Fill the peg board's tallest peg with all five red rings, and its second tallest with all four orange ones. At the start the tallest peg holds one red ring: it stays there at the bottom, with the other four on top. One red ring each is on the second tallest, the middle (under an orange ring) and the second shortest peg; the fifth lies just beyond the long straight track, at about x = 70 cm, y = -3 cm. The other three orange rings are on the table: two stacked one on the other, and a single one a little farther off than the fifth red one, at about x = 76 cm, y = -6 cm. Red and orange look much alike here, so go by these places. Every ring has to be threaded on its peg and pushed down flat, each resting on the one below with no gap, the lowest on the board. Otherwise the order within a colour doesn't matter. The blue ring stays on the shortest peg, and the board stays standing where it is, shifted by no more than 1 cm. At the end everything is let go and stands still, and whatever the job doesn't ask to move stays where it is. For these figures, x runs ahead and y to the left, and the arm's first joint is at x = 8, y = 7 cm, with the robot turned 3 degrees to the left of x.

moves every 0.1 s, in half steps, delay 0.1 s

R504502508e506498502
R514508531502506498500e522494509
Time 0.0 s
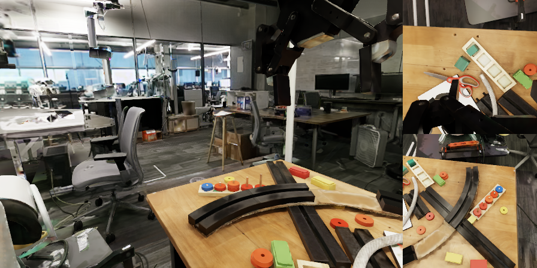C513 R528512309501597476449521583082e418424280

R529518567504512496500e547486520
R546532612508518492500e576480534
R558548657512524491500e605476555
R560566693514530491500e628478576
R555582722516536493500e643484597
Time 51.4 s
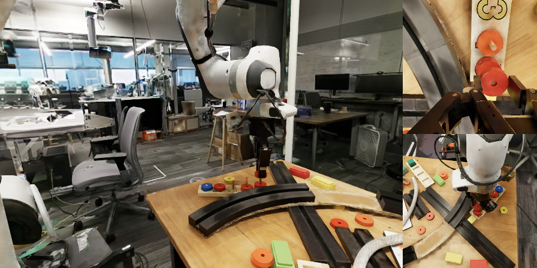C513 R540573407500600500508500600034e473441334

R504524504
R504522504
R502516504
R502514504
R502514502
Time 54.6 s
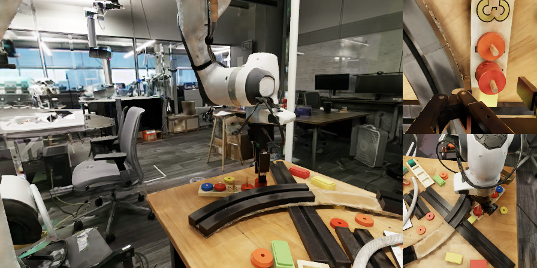C513 R538575407500600500508500600055e473442335

R406488503
R408494503
R410496502
R412496500
R426496500
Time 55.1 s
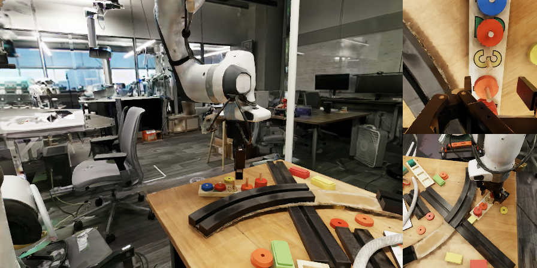C513 R520574410498600500509500600055e466437334

R436504499
R450512498
R470512497
R488520497
R502524498
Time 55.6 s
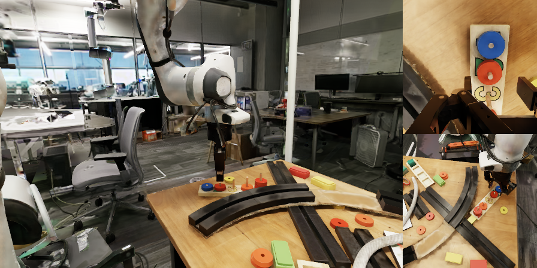C513 R510576410498600500509500600055e462436333

R508526500
R510528502
R510530504
R510530506
R512530505
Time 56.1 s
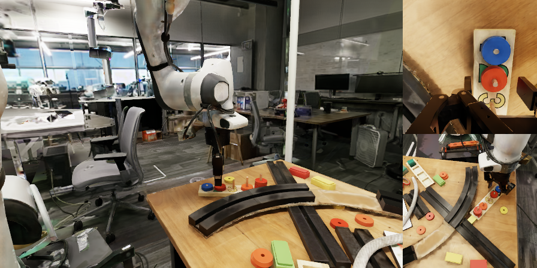C513 R509579409498600500509500600055e463436334

R512528507
R512528507
R512522507
R512518507
R512514507
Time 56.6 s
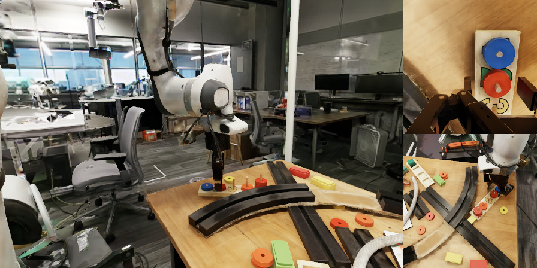C513 R509582409498600500509500600055e464437336

R512510509
R512510509
R512510509
R512510509
R510508507
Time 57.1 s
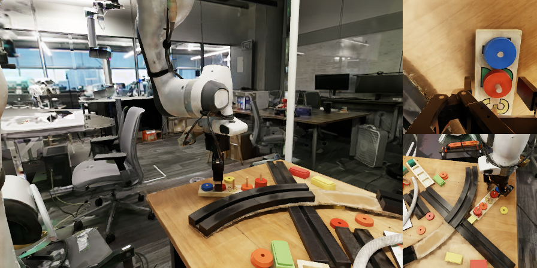C513 R509583409499600500509500600055e464438336

R508504508
R506502504
R504500502
hold
hold
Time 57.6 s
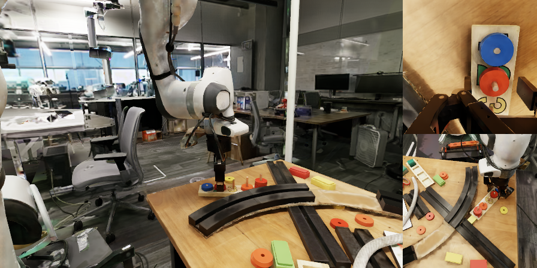C513 R510584410500600500508500600055e465439337

R498498498
R496498498
R496498498
R498498498
R498498498
R498498498
R498498498
R498498498500500500469
R498496498500500500469
R498496498500500500472
R498498498500500500482
